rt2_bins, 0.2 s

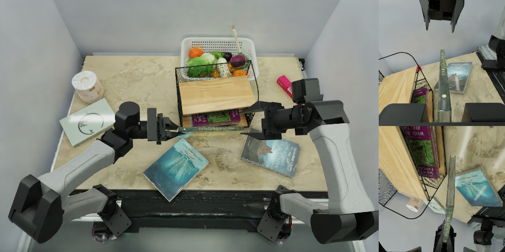R 209 -148 303, 29 61 -73, -91 -6 -41, 60. L 224 39 209, 12 -98 -17, -95 -6 -32, 9. Camera -158 14 939, 49 0 -87, 1 -100 1

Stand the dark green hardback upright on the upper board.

0 128 128 128 128 128 128 48 127 128 127 129 128 127 255
